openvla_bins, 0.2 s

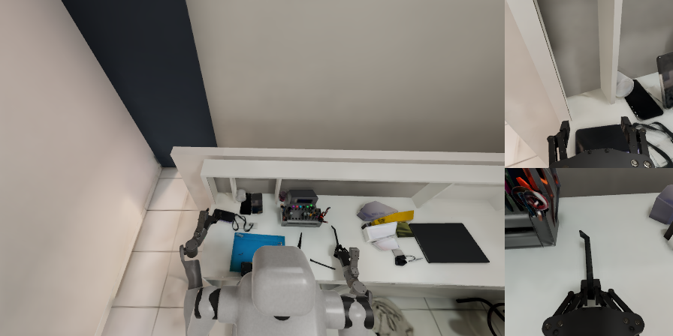R 504 456 1127, 6 -48 88, 100 4 -5, 9. L -232 264 1165, 28 -55 79, 96 24 -17, 72. Camera 1228, -1 -62 -78

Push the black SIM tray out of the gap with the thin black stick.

128 128 128 128 128 128 0 128 128 128 128 128 128 255
